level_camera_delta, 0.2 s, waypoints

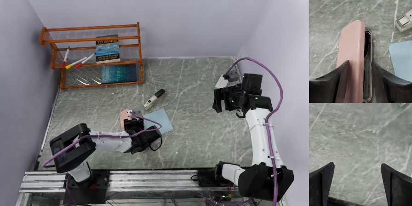R 317 744 433, -19 76 62, 96 1 28, 79. L -108 882 392, -28 39 88, 96 13 25, 42. Camera 952, 1 86 50, 100 -1 0

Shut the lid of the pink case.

R500500500500500500501 L519519502498502491501
